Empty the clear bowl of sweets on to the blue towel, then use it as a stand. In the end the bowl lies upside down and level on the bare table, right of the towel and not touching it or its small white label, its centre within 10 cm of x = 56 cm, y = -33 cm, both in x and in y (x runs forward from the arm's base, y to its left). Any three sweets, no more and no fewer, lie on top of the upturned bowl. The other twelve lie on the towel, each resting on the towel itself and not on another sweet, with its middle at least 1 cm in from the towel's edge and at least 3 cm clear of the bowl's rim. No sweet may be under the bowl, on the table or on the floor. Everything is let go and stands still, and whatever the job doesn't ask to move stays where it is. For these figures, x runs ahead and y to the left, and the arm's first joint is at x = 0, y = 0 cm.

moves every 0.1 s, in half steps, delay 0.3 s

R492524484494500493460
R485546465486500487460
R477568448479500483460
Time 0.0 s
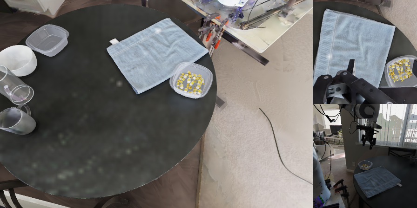C564 R529586422515599507576493435089e605492496

R477560458484500485465
R472562455482498484475
R472562447479498483485
R468564438477498481495
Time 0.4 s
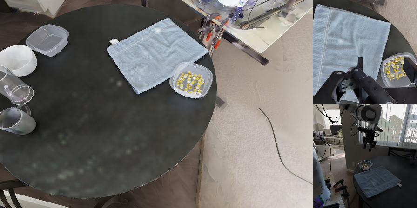C564 R528592418520598502575486435061e602493493

R469548450482500486500
R465552449482500486500
R463554443480500484500
R462562437475498482500
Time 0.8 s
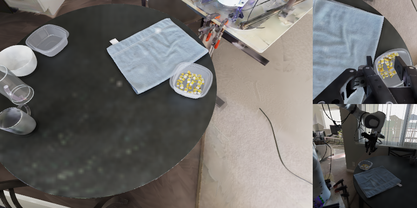C564 R526602412528596494573474437040e594494487

R465550451480498486500
R463556450482498484500
R461558444480500484500
R459564436477500481500
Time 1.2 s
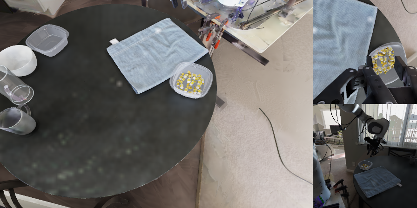C564 R524610405536592486571463440040e586497480

R463550450480500486500
R462556448480498486500
R463558441477498483500
R463564433475498482500
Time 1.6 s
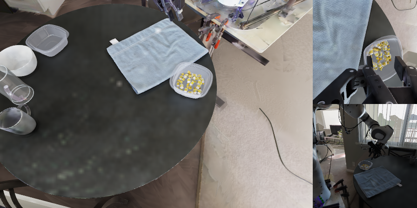C564 R520619399543587478567452444040e578501473

R470550446482498484500
R472552445481498482500
R473552441478498479500
R470552437476498477500
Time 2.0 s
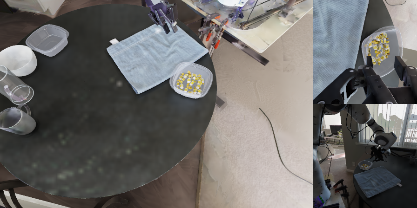C564 R516629393549582470564443448040e568508467

R473544449479498481500
R474542453479498483500
R477532456482498484500
R479524458482498486500
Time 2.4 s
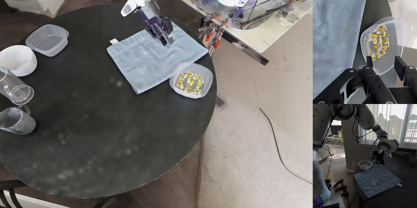C564 R513637386555576464559435453040e560516462

R480520462484498485500
R483514465484498487500
R484510471487498489500
R487508474487498491500
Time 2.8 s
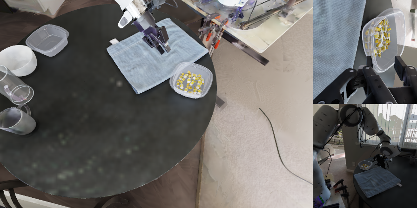C564 R511644382559570460555429457040e552524459

R488506476487498491500
R490504478487498491500
R490504478489500490500
R491500482490500492500
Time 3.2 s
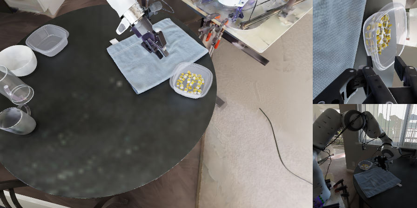C564 R510648379561567458553425460040e549530458

R492496485492500494500
R495492489492498494500
R495488489492498494500
R498488490493498496500
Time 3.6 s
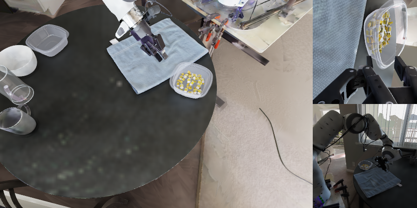C564 R509650377563565456552424461040e547533458

R496490493493500496500
R497492495495500495500
R499496496
hold
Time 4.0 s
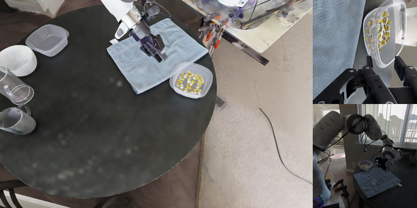C564 R508649376563563456551423463040e546534458

hold
hold
hold
hold
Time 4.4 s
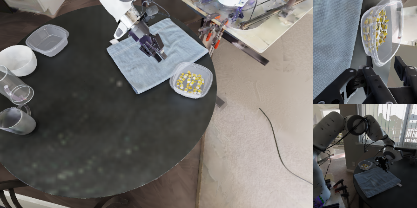C564 R508648376564561454550421464040e545535458

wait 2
R515520492494500491500
R529540484487500483500
R538556480482502476500
R536564481481502474500
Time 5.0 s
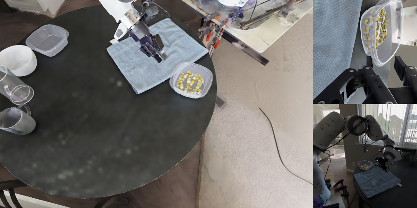C564 R508649375565561454549421465040e545536458

R527556483482502476500
R522540480487500483500
R517524479491500490500
R516514480495500495500
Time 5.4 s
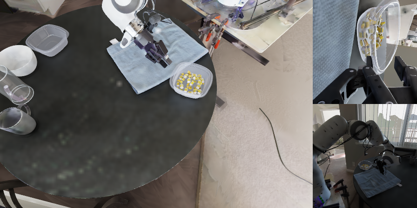C564 R515655373571550450540413471040e542542458

R516508482
R515506486
R514510488498500499500
R514514488
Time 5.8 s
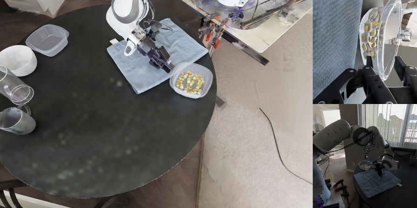C564 R518660371574543447534409475040e539549457

R516516490
R513516493
R507512494
R503510497
